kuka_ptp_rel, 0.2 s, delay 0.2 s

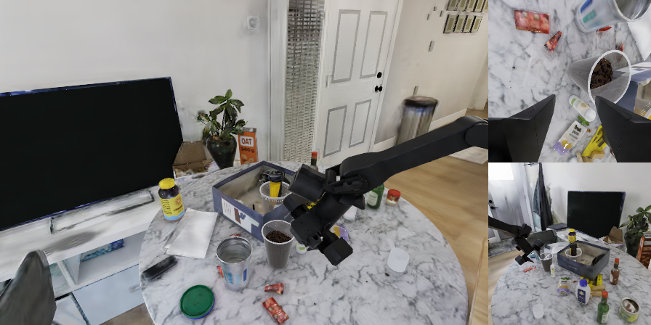R joints 28 113 79 -35 11 -56, 411 181 147, 41 1 -91, 90 -15 41, 49. Camera 164 602 604, 67 -60 -44, -69 -72 -5

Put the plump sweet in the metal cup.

PTP_REL {A1 3.42, A2 2.31, A3 0.97, A4 0.21, A5 1.92, A6 -11.20}
GRIP(48.3)
